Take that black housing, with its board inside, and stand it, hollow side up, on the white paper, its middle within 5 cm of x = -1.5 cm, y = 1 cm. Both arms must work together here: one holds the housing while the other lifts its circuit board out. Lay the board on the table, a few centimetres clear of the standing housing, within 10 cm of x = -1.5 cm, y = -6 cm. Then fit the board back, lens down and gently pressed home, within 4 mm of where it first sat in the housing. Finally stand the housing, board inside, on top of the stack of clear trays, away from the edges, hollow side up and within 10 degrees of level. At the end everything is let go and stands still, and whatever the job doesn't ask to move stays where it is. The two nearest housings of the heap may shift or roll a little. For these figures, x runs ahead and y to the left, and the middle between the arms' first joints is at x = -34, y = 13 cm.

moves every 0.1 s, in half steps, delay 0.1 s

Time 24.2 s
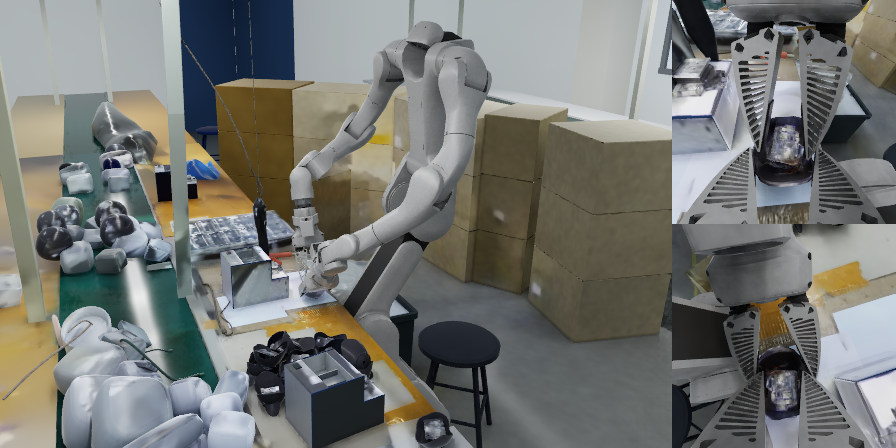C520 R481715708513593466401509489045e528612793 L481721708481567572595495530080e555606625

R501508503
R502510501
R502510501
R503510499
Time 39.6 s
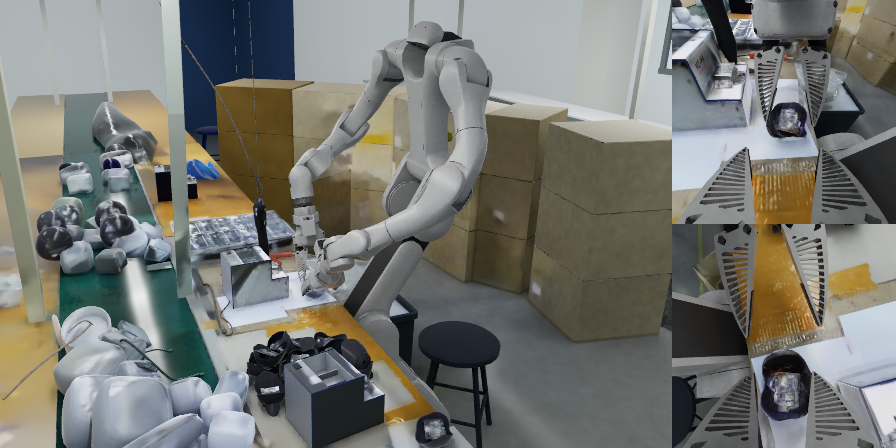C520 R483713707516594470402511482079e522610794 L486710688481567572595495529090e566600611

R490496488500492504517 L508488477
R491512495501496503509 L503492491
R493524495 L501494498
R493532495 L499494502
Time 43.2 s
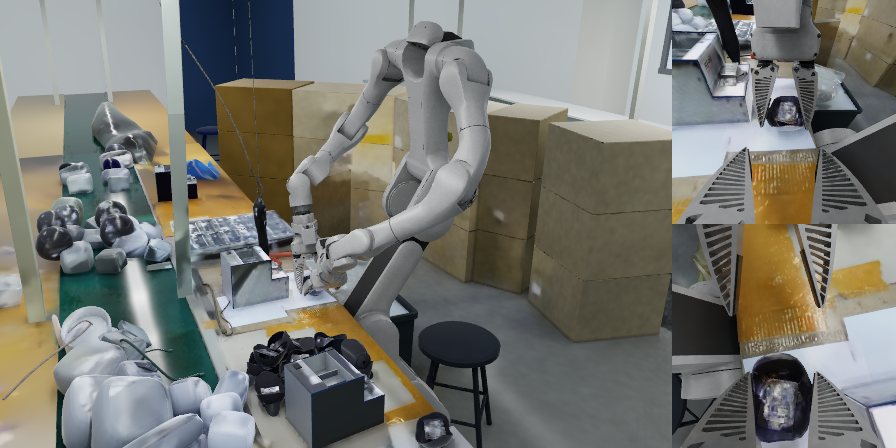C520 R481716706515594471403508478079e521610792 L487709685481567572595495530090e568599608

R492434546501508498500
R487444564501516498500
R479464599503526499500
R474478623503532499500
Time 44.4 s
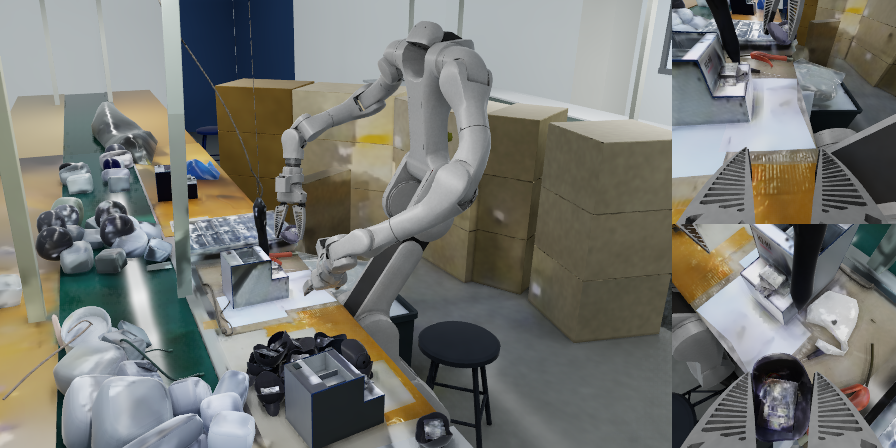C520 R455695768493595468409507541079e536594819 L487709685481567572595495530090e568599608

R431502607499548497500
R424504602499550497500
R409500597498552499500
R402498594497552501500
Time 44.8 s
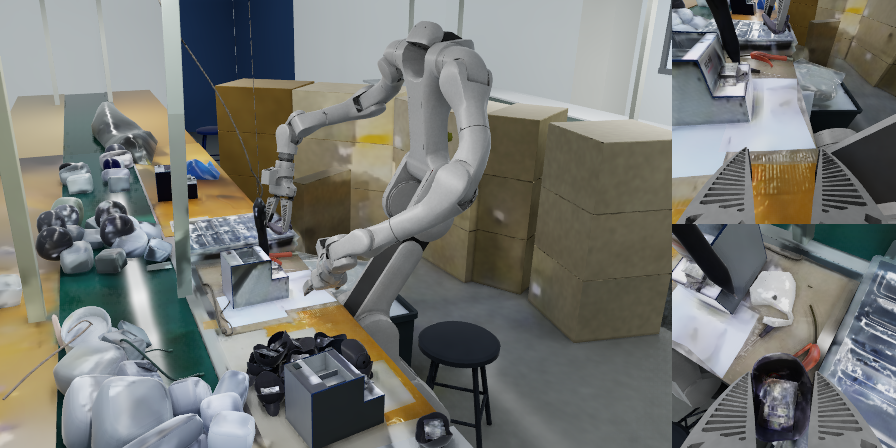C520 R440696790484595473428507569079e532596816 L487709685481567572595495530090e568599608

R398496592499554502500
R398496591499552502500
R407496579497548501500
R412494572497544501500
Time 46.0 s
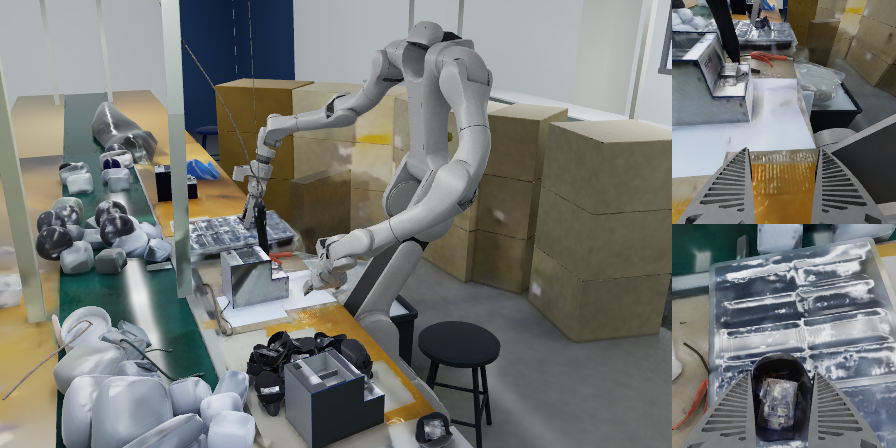C520 R411704819470594484474508596079e507598800 L487709685481567572595495530090e568599608

R496500499
hold
hold
hold
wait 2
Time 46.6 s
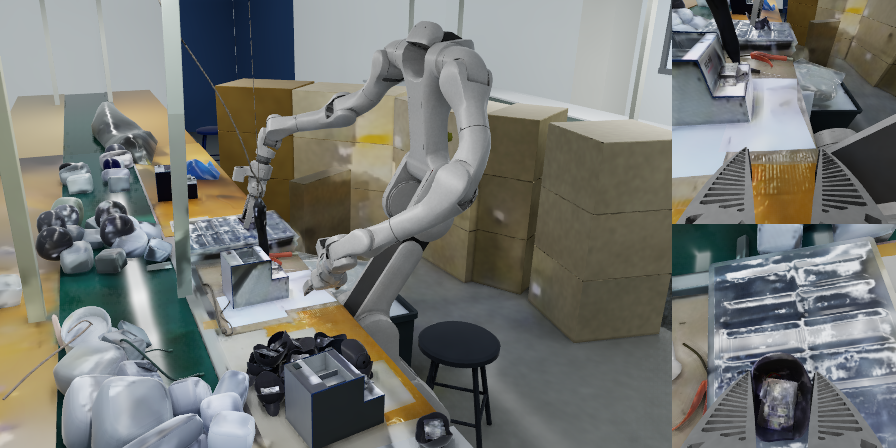C520 R410704819470594485474508596079e507598799 L487709685481567572595495530090e568599608

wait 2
R500504500
R500508500
R500508500
R500508500
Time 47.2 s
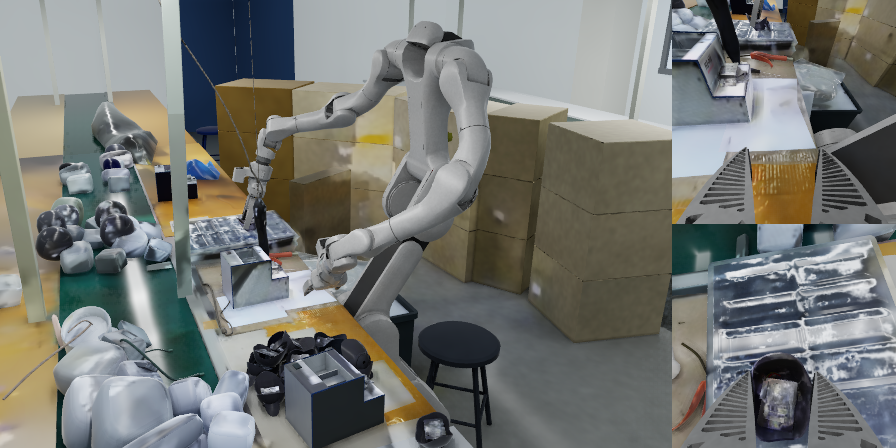C520 R410705819470594484474508596079e506598799 L487709685481567572595495530090e568599608

R500508500
R500510500
R498508499
R500500500
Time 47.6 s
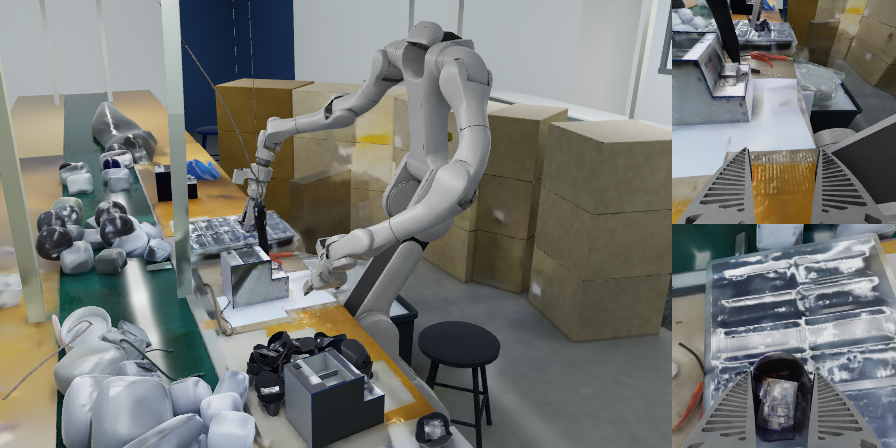C520 R410706819470594484474508596079e506598798 L487709685481567572595495530090e568599608

R500500500
hold
hold
R502500501500500500519
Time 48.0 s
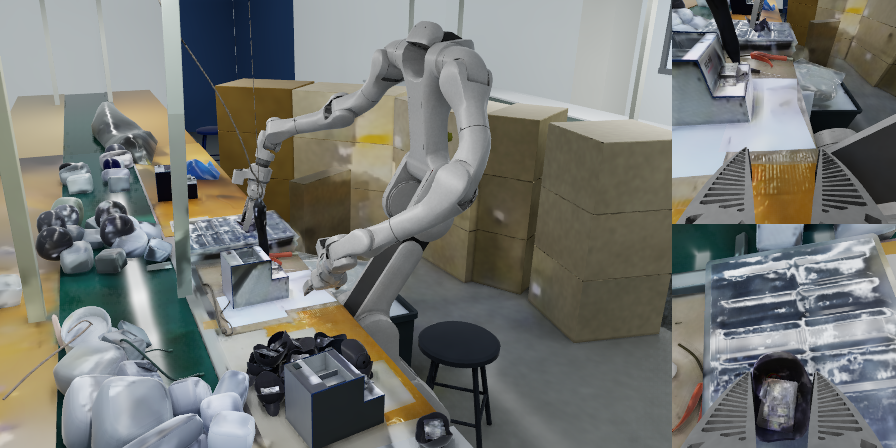C520 R410706819470594485474507596079e505598797 L487709685481567572595495530090e568599608

R502500501500500500519
R502498501500500500512
hold
R506488502
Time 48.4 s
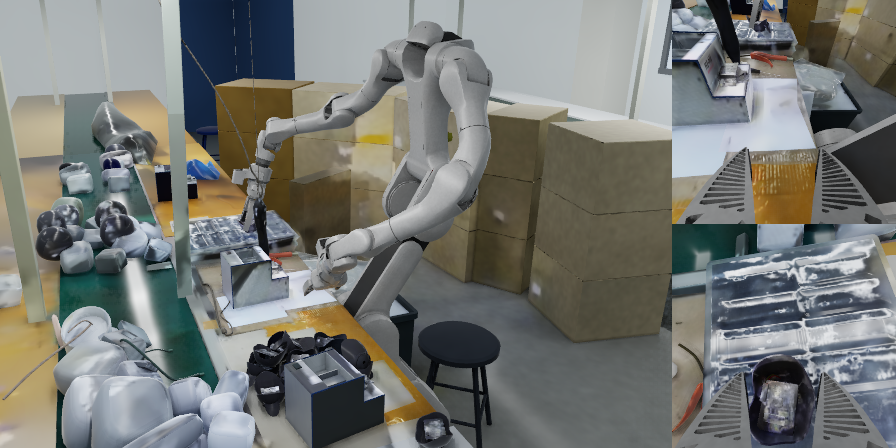C520 R410706818470594484474507596096e506598798 L487709685481567572595495530090e568599608

R509478505
R516454508
R526436510
R530438511
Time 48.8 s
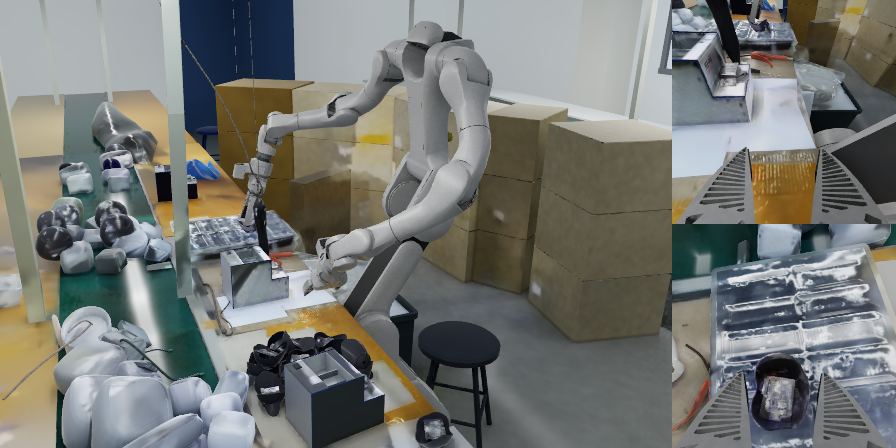C520 R411697820469594485474507596096e510598803 L487709685481567572595495530090e568599608

R531448509
R522464504
R515478501
R508492496
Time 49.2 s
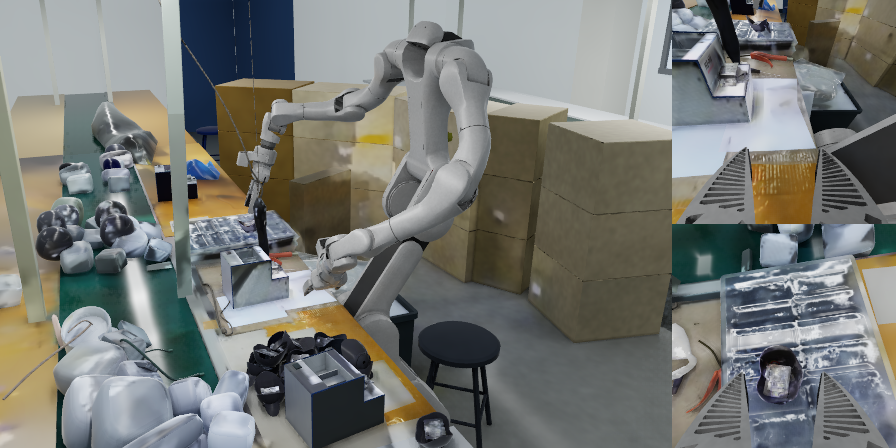C520 R415689822469594485474507596096e515596808 L487709685481567572595495530090e568599608

R504496495
R502498494
R502498494
R500498494
R500498494
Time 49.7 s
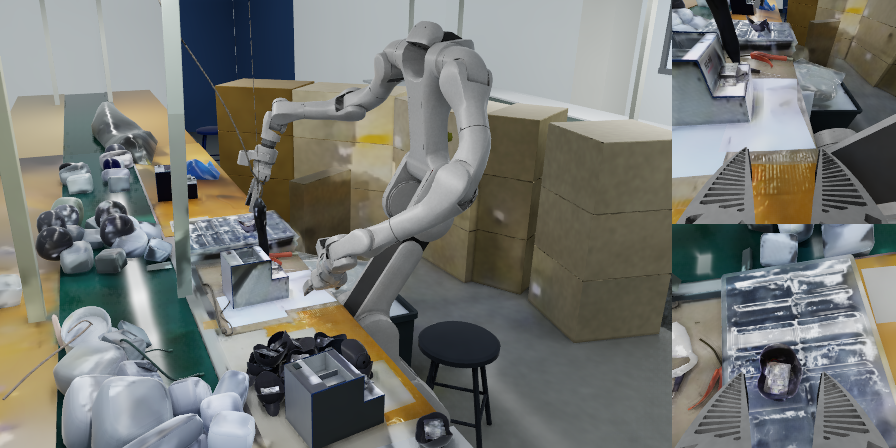C520 R415689822470594485474507596096e515596809 L487709685481567572595495530090e568599608

R501498496
hold
hold
hold
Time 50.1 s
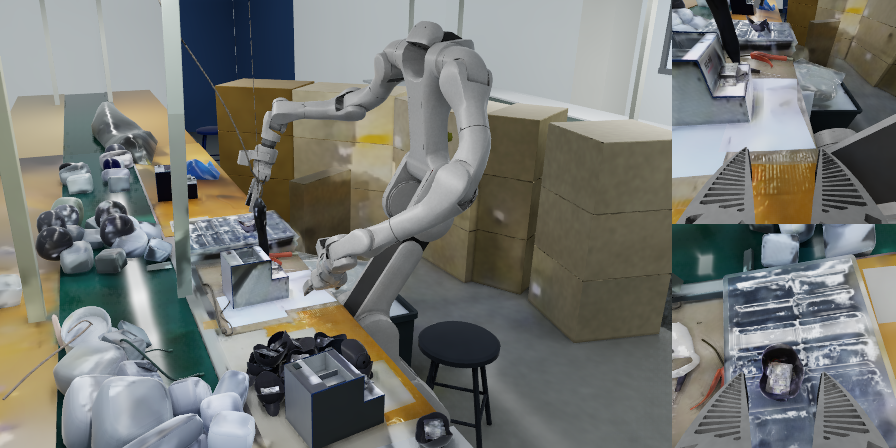C520 R415689822470594485474507596096e515596809 L487709685481567572595495530090e568599608

hold
hold
hold
hold
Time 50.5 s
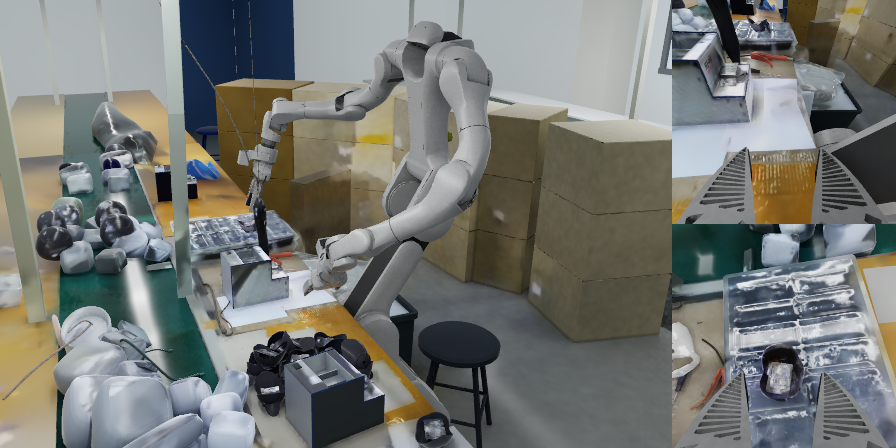C520 R416689821470594485474507596096e515596809 L487709685481567572595495530090e568599608

hold
hold
hold
hold
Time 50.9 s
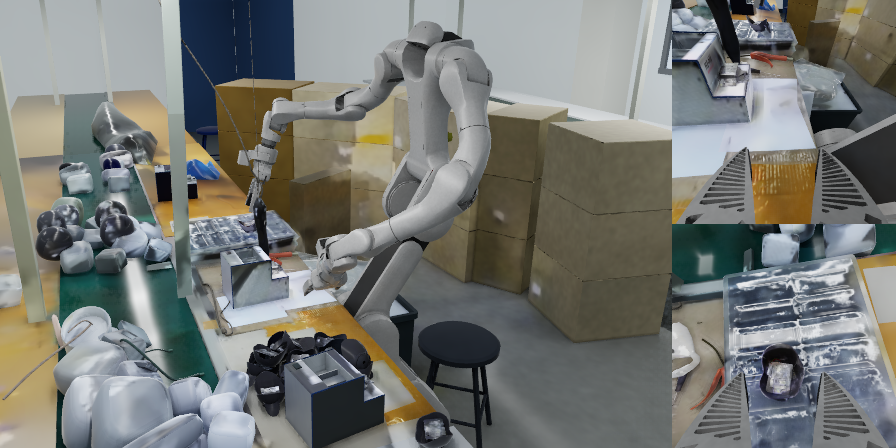C520 R416688821470594485474507596096e515596809 L487709685481567572595495530090e568599608

hold
hold
hold
hold
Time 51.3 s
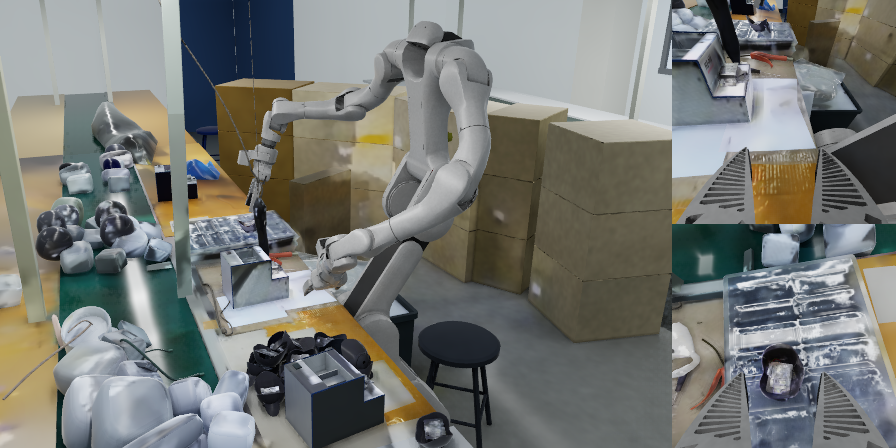C520 R416688821470594485474507596096e515596809 L487709685481567572595495530090e568599608

done
